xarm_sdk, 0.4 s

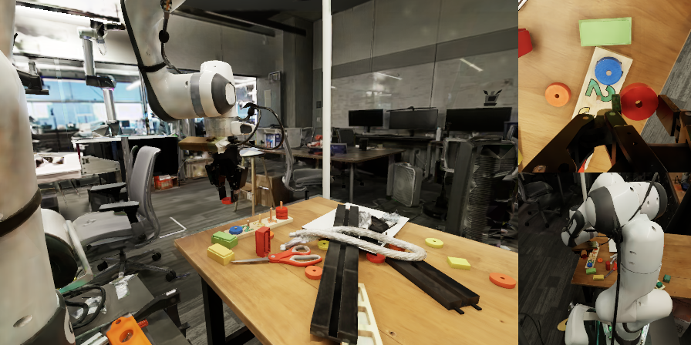R 428 286 107, 3 0 -100, -27 96 -1, 36. Camera 76 -304 319, 60 77 -21, 78 -62 -3
arm.set_servo_cartesian([428.4, 285.8, 106.9, -179.5, 1.6, -164.1])
arm.set_gripper_position(364)

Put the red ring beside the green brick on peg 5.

arm.set_servo_cartesian([486.0, 277.7, 98.9, -180.0, -0.1, -171.6])
arm.set_gripper_position(0)
